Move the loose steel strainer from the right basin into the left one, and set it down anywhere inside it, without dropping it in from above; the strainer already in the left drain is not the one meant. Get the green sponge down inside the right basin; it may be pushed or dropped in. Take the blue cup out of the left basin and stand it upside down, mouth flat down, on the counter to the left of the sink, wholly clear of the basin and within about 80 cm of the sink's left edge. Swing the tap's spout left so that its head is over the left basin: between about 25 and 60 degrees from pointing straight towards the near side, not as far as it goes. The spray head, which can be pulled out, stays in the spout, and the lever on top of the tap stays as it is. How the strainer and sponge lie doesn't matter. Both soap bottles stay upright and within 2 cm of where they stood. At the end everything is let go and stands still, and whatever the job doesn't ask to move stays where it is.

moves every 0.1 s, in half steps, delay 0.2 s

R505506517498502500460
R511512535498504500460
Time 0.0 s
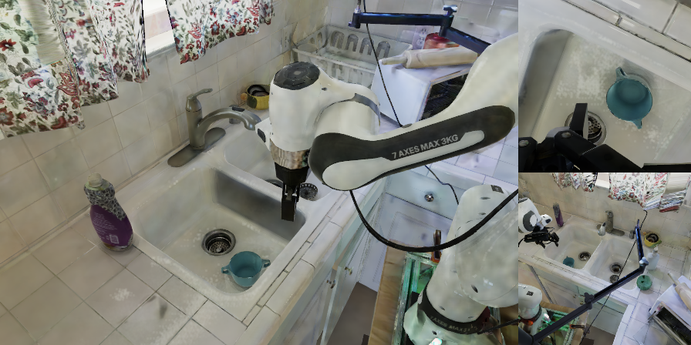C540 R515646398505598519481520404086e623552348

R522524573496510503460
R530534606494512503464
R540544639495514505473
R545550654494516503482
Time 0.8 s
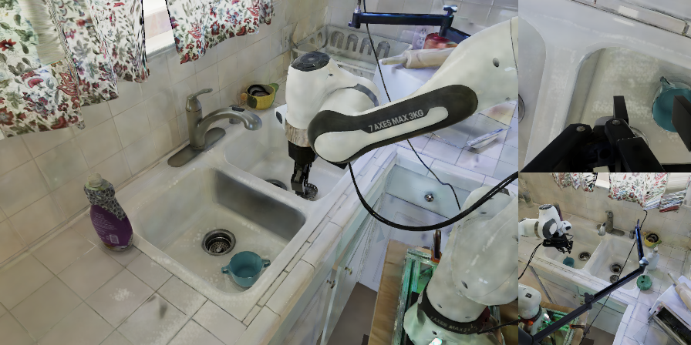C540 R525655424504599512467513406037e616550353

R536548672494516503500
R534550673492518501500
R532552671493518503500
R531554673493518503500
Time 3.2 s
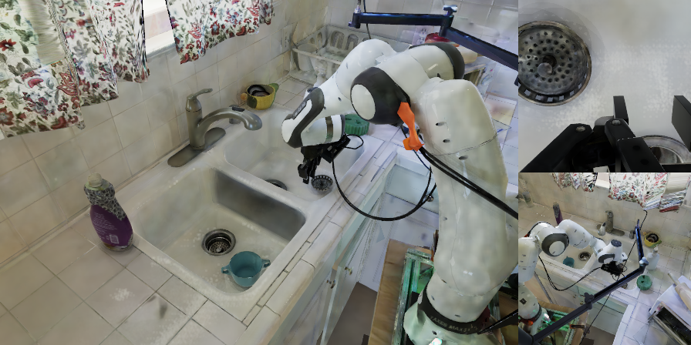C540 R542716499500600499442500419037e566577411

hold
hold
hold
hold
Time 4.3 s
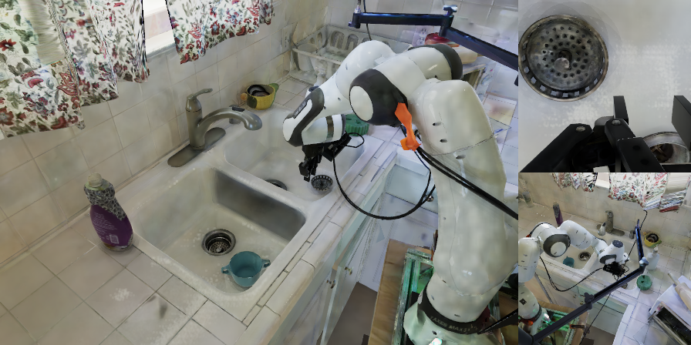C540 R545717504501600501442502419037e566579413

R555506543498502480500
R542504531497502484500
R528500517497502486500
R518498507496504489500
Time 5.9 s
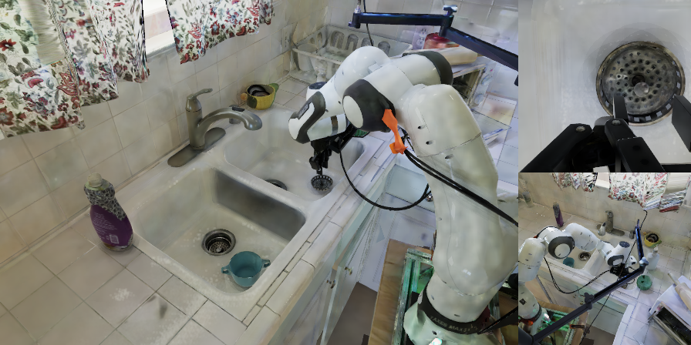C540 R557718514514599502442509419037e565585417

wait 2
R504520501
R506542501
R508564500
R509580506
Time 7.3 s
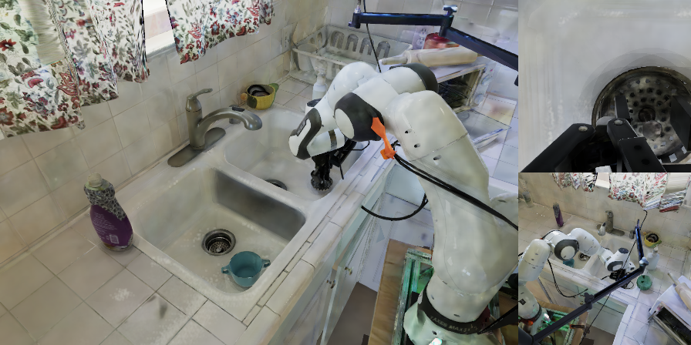C540 R560732513518598501443511418030e563594421

R493504505501500508484
R496504503501500506488
R496502499501498504488
R497502496500498502488
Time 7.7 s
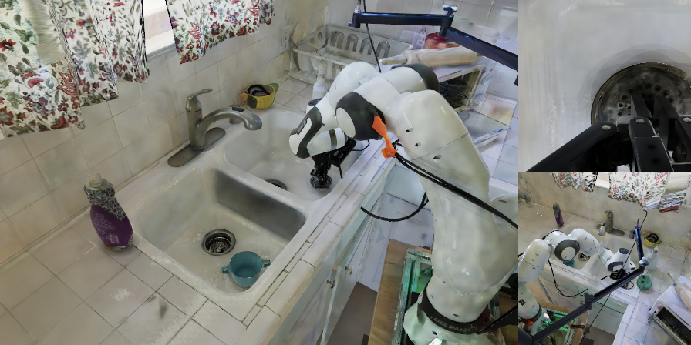C540 R559732514515599502441510420011e564594422

R497502496
R499502494
R499502494
R501502494
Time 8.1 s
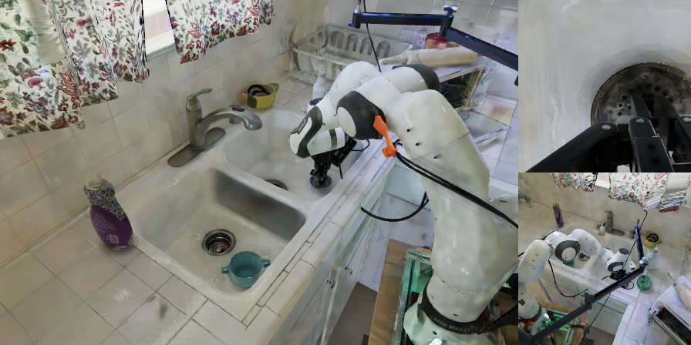C540 R559732514514599502441510420011e564594422

R501502494
R501502494
R501502494
R501502494
R501502494
R501502494
R501502494
R501502494
R501502494
R501502494
R501502494
R501502494
R501502494
R498480490
R495460487
R490412479
R487366474
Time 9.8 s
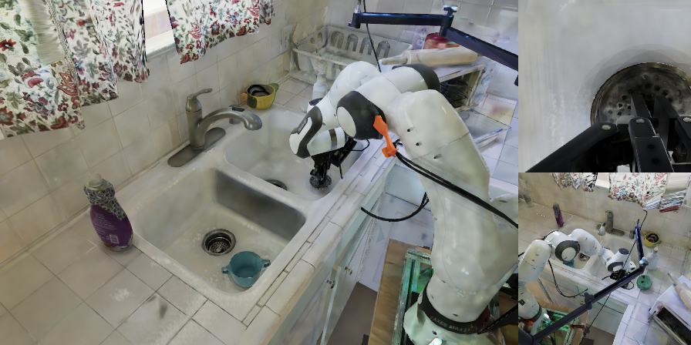C540 R558732514514599502442510419011e564593422

R484322466
R488294456
R487286443497502494490
R485290434497504494490
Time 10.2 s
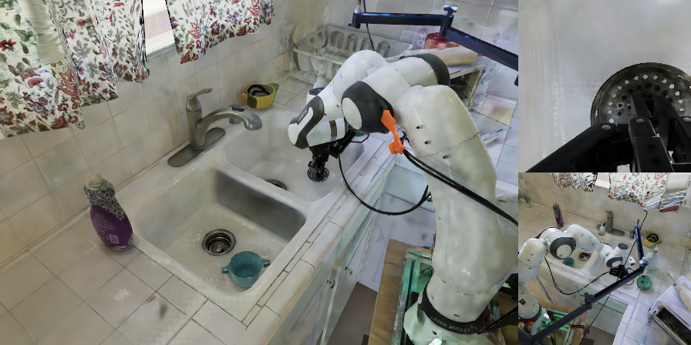C540 R554718513512599504443510419011e566585416

R472308416497504494490
R461326400497506494490
R441360381497506493490
R428386367499506492490
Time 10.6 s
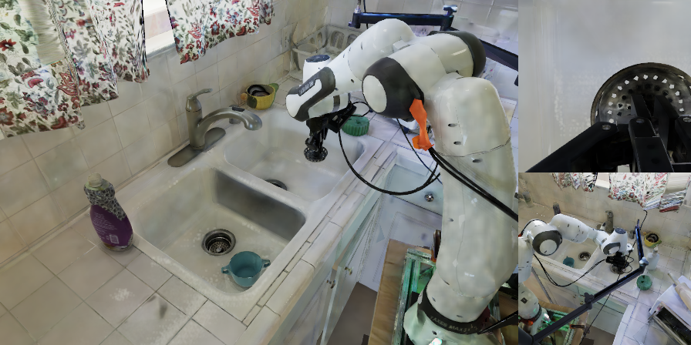C540 R548691507511599503444509418011e570569404

R416424357499506492490
R411450352499506492490
R411468352501506494490
R412476356500508492490
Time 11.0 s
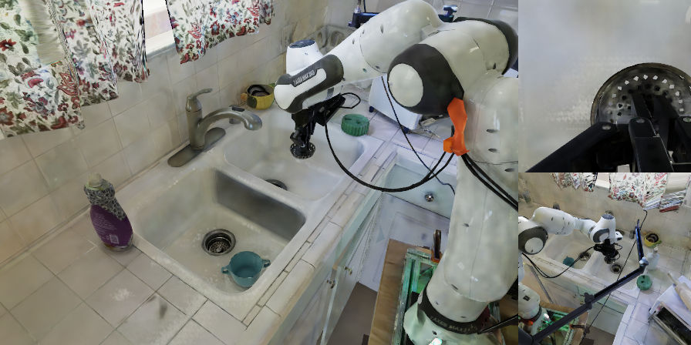C540 R532676489511599502444508417011e574560391

R413476362501508494490
R412476366503508493490
R412474370503508493490
R411474370502508491490
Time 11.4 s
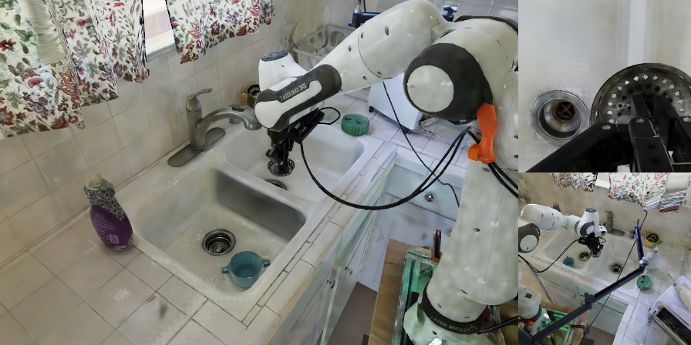C540 R514676466510599501444507417011e575556383

R411474372504506491490
R410474377504506491490
R407484385504508491490
R405490396504508491490
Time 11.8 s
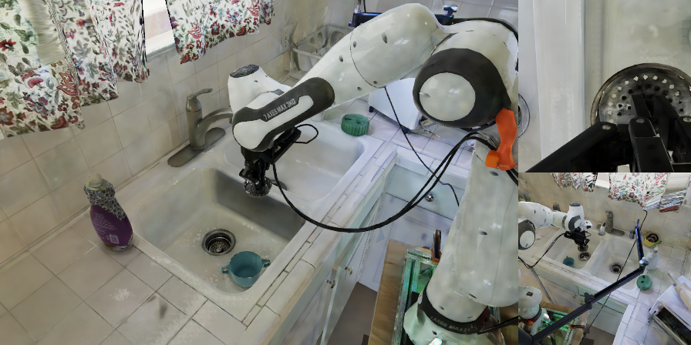C540 R496676444510599500444506417011e573556378

R403514416504508491490
R398540432504508491490
R402574457504508491490
R402598478505510493490
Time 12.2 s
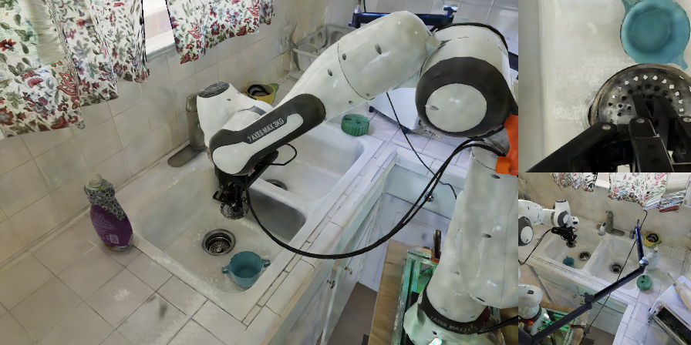C540 R479678423511599501445506417011e566558375

R409616503505510495490
R414624518505510495490
R420626529504508497490
R423626533504508497490
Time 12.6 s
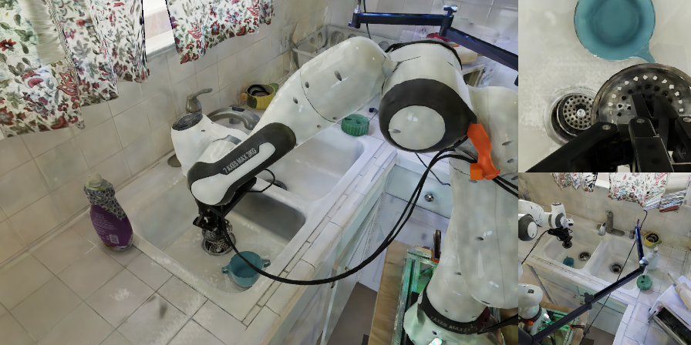C540 R469692417512599501445507417011e555565376

R425626534504508497490
R425626534506506497490
R429614534506506499490
R435602533504508499490
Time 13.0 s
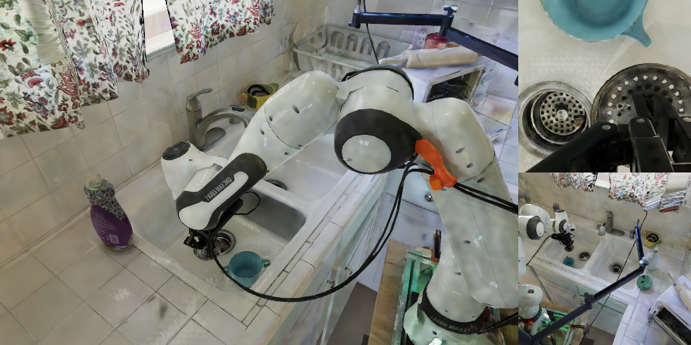C540 R460714418513599500445508417011e541579380

R451580530504508499490
R462560527504508499490
R472538526504506499490
R478522522504506499490
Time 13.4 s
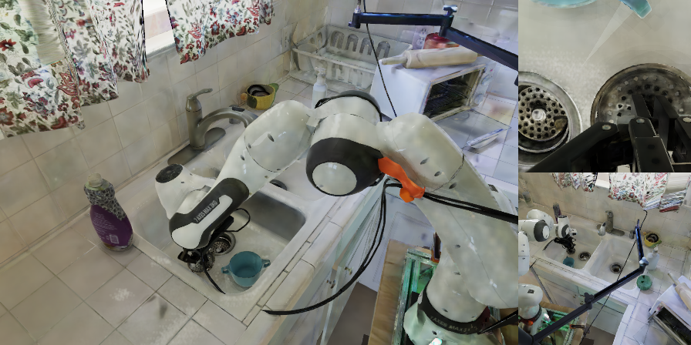C540 R455728419513599501444508417011e534590382

R481508520504506499490
R483502519504506499490
R487502517504506499529
R489502516504506497529
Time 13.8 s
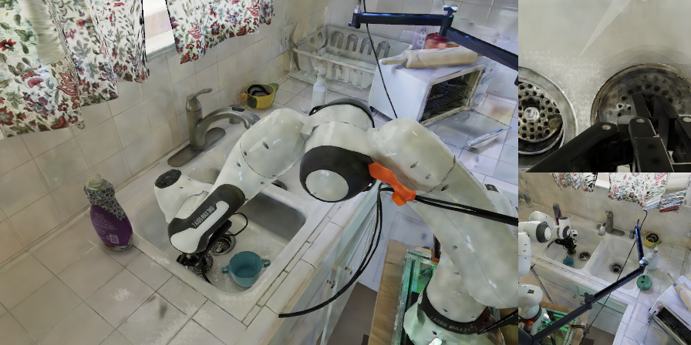C540 R453732420513599501444508417011e532594383

R489502516504506497528
R489502516504506499519
R493500516504506497510
R496498513
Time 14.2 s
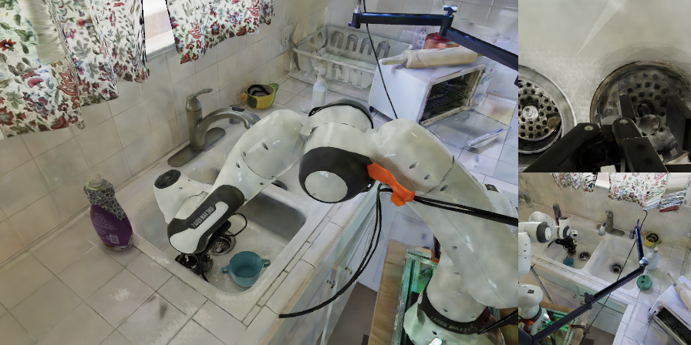C540 R453732421513599501444508418033e532595383

R502496510
R505496505
R507496503
R506496501
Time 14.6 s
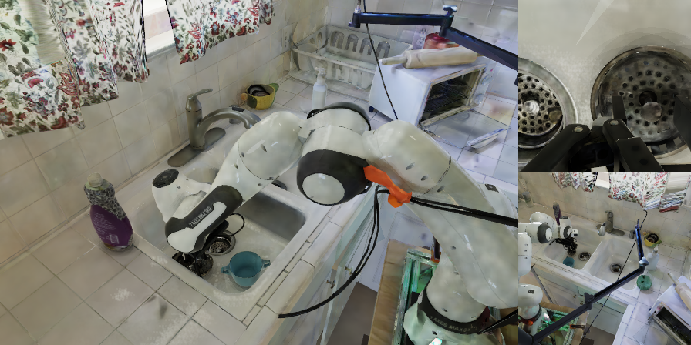C540 R451733422513599501441508419039e531596383

R504498501
hold
hold
hold
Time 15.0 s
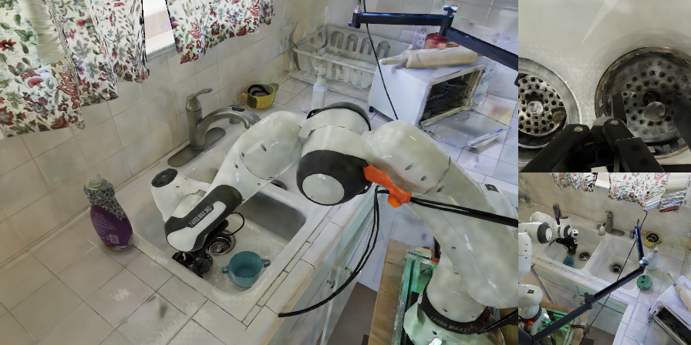C540 R452732422514599502442510419039e531597383

hold
hold
hold
hold
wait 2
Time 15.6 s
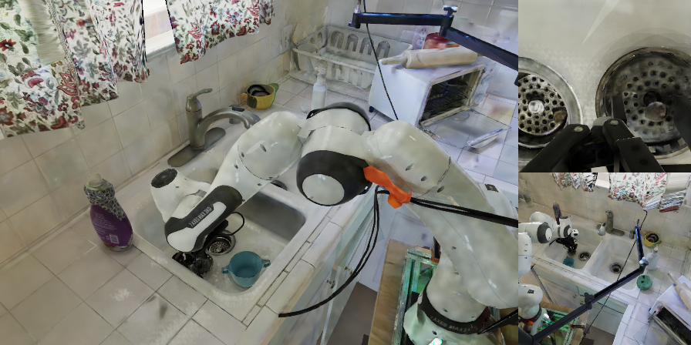C540 R452732422514599502442510419039e531596383

hold
R512482500498494502500
R523466502496488503500
R547432503493474505500
R570400505487462508500
R594390505484448511500
R611390504479438516500
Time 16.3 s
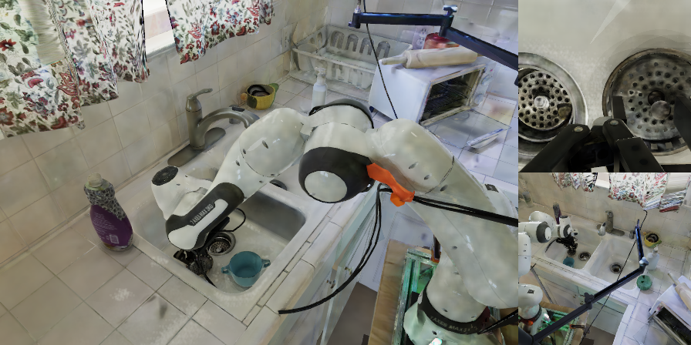C540 R454729423514599502447510416039e533593383

R618418498477432519500
R619446494477428521500
R608470492479432520500
R595482488481436520500
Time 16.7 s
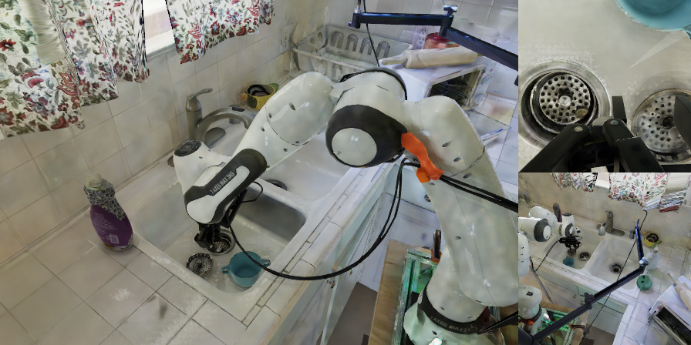C540 R467715427511599496472499404039e544579387

R577486486483446519500
R561484487485454519500
R543482488489464518500
R528482489493474516500
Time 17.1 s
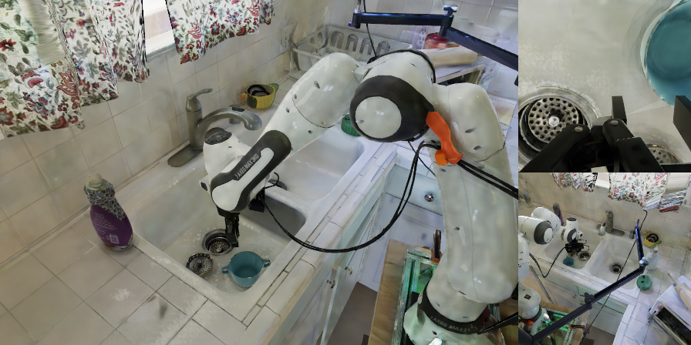C540 R482714428508599489505488401039e555571391

R514484489496484513500
R506486489498490513500
R500488490498494513500
R499490492498496511500
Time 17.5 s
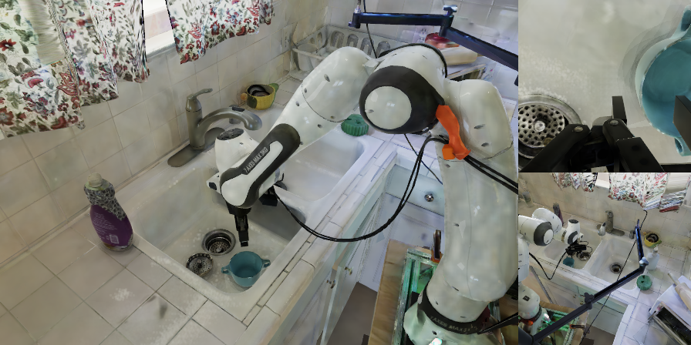C540 R486713427507599487514486402039e558569392

R497490494498496511500
R497490494498496511500
R499490496500498508500
R502492498
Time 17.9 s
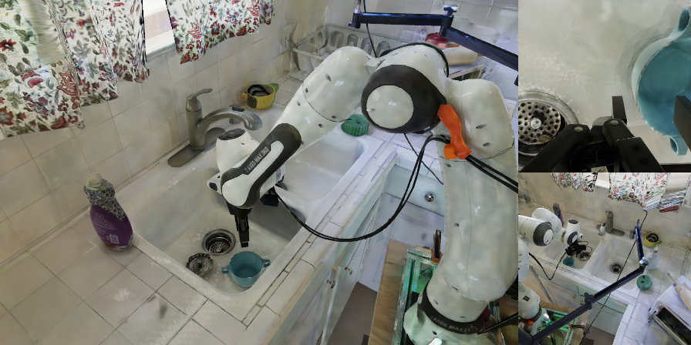C540 R486713427506599486516485402039e559569392

R502494498
hold
hold
hold
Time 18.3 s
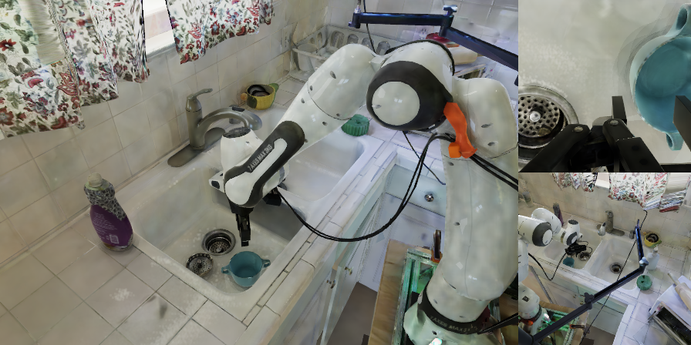C540 R486711426503599486517486402039e560567392

R498504500
R498504502
R498504502
R498504502
R498504502
R498504502
R498520502
R498534502
R498556500
R500570498
R500574498
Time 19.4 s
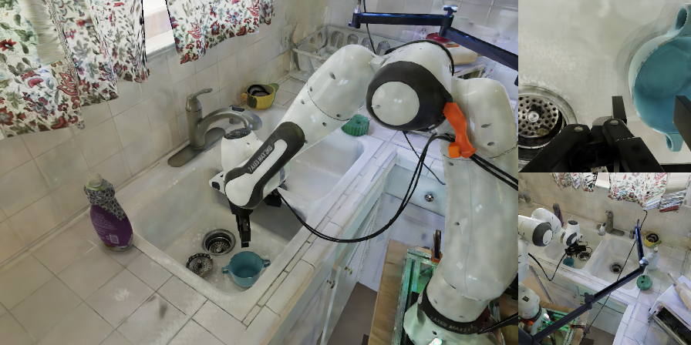C540 R486714426502599486517486402039e559569392

R498570498
R496556501
R494544503
R493528505
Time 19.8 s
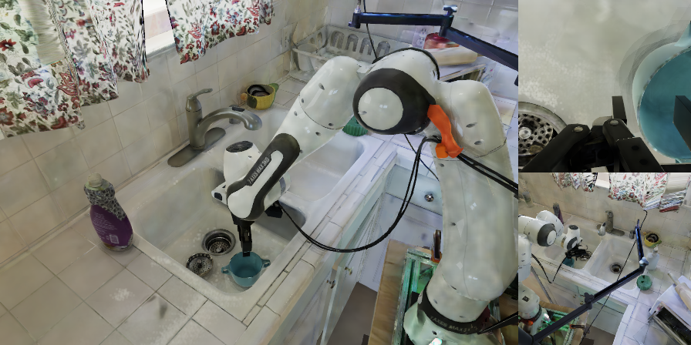C540 R487723424502599485516485402039e556572395

R491516508
R489510508502500500460
R489506508502500500460
R489506508502500500463
